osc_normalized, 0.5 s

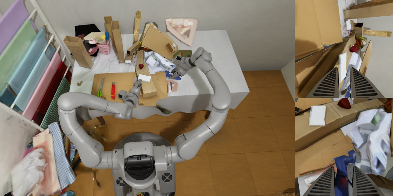R 613 -273 72, 23 41 -89, 92 -40 5, 46. L 546 -28 98, 86 -32 -39, 38 -10 92, 31. Camera -147 -30 1165, 47 -3 -88, -8 -100 -1

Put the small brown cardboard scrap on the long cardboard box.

[-0.089, 0.392, 0.186, 0.000, 0.001, -0.119, 0.85, 0.140, 0.796, 0.000, -0.386, 0.410, 0.452, 0.24]
